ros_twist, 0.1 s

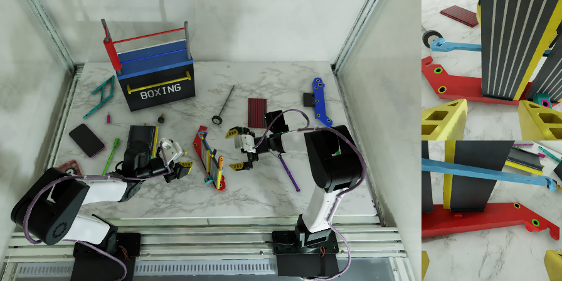R 296 -84 65, 2 91 -41, 94 13 32, 93. L 250 62 99, 42 -84 -35, -88 -46 6, 41. Camera -170 -5 946, 50 -1 -87, -1 -100 1

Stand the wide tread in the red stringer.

right_twist: {linear: {x: 0.000, y: 0.000, z: 0.000}, angular: {x: 0.00, y: 0.00, z: 0.00}}
right_gripper: {position: 0.093}
left_twist: {linear: {x: 0.026, y: 0.068, z: 0.022}, angular: {x: 0.40, y: 0.61, z: 0.43}}
left_gripper: {position: 0.040}
